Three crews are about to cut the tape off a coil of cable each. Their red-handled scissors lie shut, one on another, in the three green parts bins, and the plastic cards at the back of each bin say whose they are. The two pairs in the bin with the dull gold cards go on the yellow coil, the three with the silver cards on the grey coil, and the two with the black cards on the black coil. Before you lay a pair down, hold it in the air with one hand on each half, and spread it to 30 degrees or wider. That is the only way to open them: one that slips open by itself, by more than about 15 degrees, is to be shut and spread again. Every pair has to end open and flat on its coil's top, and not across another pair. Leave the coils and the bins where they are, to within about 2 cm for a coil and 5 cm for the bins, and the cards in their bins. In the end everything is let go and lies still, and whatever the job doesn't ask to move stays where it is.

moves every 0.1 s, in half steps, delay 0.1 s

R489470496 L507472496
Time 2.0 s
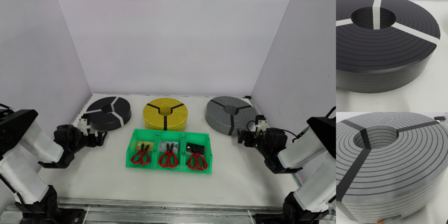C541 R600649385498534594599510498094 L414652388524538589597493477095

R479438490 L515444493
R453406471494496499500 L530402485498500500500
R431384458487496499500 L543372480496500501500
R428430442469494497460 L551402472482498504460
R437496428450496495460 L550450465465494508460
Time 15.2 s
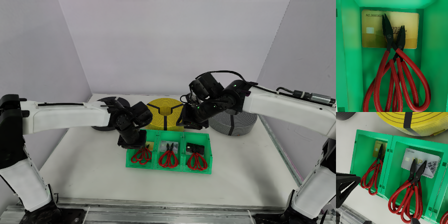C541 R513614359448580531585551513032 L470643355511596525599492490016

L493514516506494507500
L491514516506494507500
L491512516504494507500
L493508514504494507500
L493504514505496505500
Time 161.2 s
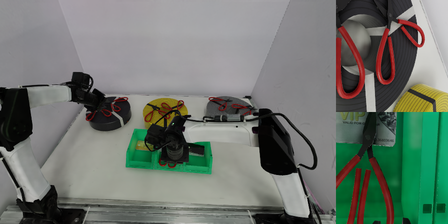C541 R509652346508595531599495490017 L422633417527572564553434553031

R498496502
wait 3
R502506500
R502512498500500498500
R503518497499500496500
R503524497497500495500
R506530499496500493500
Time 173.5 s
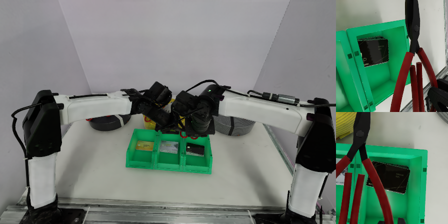C541 R531626359510590543599491495009 L516626362568573506572435475031

L500492502500500500470
L500492502500500500483
L498494502500500502493
L498494500500500502493
L498494502500500502493
R511500502502486500492 L492494508498514502493
R520500506502472500492 L485494514498528502493
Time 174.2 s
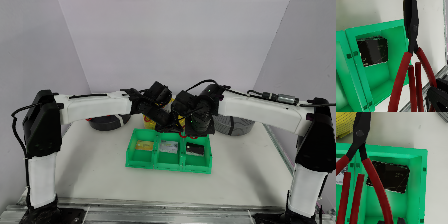C541 R531626359510590543599491495009 L516626362568573506572435475008

R528500508502456500492 L477494517498542500493
R532498507502446498492 L475492509496552499493
R530496508502440498492 L469490509496554499493
R526496509502440500492 L467490509496554499493
R513498503502452500492 L471492500494538499493
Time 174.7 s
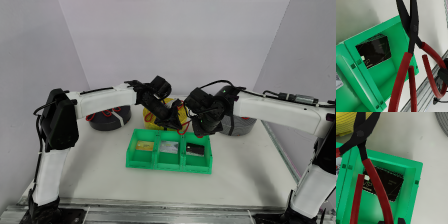C541 R537626363501590545599492514009 L515626367567573490564436458008

R503500495500466500492 L476492491494526499493
R494500491500478500492 L478494484494512501524
R494500491500486500492 L484492485494506501524
R498498490500490500492 L490492490496504501521
R498498490500494502492 L492490493
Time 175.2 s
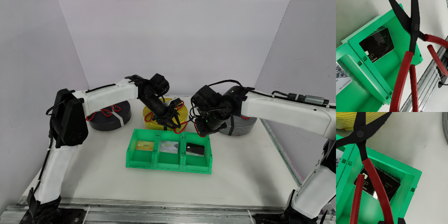C541 R539626364495590544595491529009 L512627368565573481558435451030

R498498492 L495488495
R499496494 L498490498
R498494498 L491476506508496500500
R498496500 L485462516518492500500
L475444526529486504500
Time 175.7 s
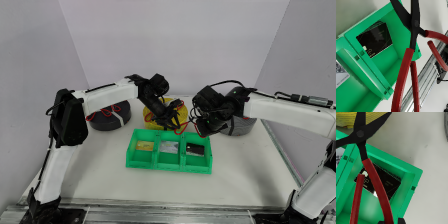C541 R539626363493589544595492531009 L511626367565573479558435451031

L466424534540482506500
R519502510 L442418535540482504486
R538504523 L421426533533484503486
R547504527 L412446529524488505490
R564502539500502498492 L404464529517490504500
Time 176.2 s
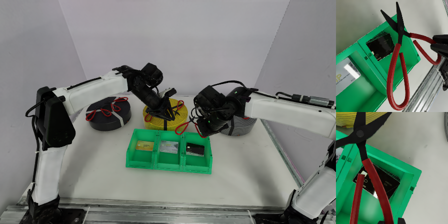C541 R541627364493590544595492531009 L504615371565575494561443445018

R569500542 L402476521510494506500
R573502545500500498492 L398484510506496507500
R555504535 L423482504505498505500
R553502536 L430480497505500503540
R555504537 L437478491502502502540
